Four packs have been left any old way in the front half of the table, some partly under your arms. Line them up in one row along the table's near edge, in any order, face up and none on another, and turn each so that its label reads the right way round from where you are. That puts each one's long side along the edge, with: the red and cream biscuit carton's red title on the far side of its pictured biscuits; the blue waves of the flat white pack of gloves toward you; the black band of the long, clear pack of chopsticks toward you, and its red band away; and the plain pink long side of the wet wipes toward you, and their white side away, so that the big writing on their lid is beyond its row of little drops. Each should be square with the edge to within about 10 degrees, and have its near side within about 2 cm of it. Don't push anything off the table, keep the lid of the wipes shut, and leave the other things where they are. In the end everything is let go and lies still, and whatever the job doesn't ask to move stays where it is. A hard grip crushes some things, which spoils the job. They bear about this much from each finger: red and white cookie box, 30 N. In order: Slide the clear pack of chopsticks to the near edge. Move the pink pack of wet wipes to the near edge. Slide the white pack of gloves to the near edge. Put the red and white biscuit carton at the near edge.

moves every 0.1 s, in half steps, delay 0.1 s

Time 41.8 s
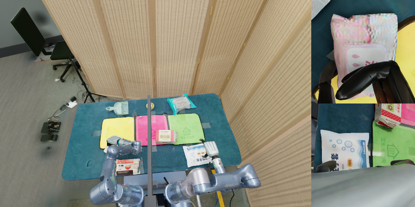C554 R581798361452583528491463593104e613720295 L411826377498600501416498555103e433740333

hold
hold
hold
hold
L497500500500500500477
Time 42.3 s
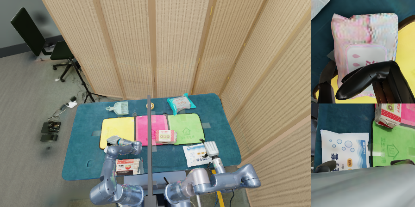C554 R581798361452583528491463593104e613720295 L411826377498600501416498555103e433740333

L500500500500500500477
L500500500500500500486
L500498500500500500486
L500494500500500500486
L500490500
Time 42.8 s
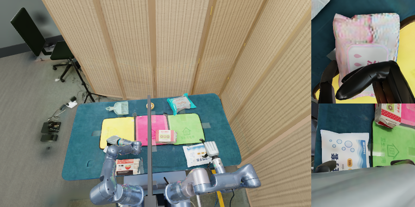C554 R581798361452583528491463593104e613720295 L411826377498600501416498555098e433740333

L493476498
L488466497
L465468484501508502490
L449474471501516502490
L418484445500528503490
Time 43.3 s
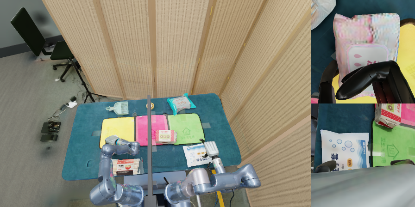C554 R581798361452583528491463593104e613720295 L408821375499600501419499559097e423735333

L403492432501536502490
L391496407500546503490
L392496399500554503490e384448424
L403498390497556502490
L416496390497558502490
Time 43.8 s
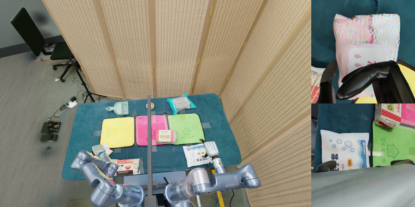C554 R581798361452583528491463593104e613720295 L385820355500600503446498584097e395726319

L444502404497554502490
L461506411498550504490
L486516434500540500490
L495520448498530501490
L505524473500520500490
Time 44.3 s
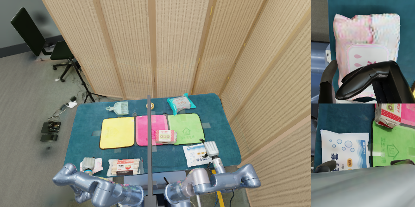C554 R581798361452583528491463593104e613720295 L374821334500600501482499598097e383722302

L503524485501510502490
L505518496501504502514
L503512500500502500509
L500504503500502500507
hold
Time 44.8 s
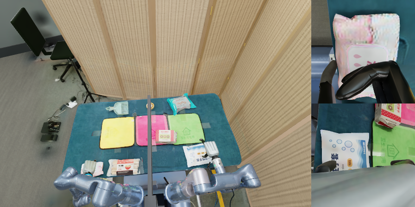C554 R581798361452583528491463593104e613720295 L375826330500600501491499600098e384727299

hold
hold
R498500504499506498500 L501484502
R496500508498512497500 L501470502
R486498518493526498500 L497440505
R480498526489538496500 L498418507
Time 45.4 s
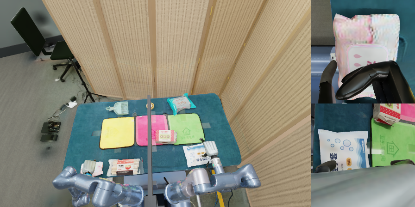C554 R581798362455584529494464593104e613720295 L375824330500600501491499600098e383725299

R464506536483550498500 L490400523
R458516546480560498500 L486396537
R448532551480564503500 L474408564
R446546551481566505500 L468424582
R450558550479566506500 L461452599
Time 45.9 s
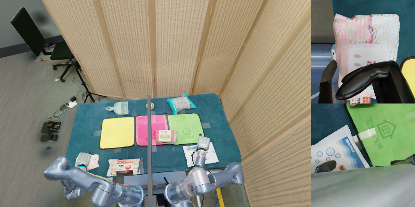C554 R577803373481593531539478590104e602742304 L371800338501600501491499600098e383702306

R453564550479566506500 L456476606
R463562540480556503500 L463492598
R468556530482544504500 L468494586
R482540519487530503500 L480498559
R487528513492518503500 L490498539
